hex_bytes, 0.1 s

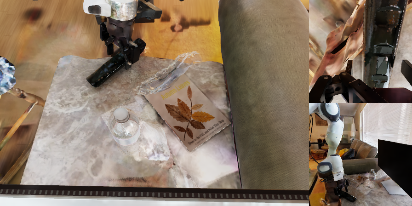R -111 560 443, -14 98 -15, 73 0 -68, 78. Camera 575, 0 89 46, 100 0 0

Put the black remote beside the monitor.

8177FE7FA8008117F51C8
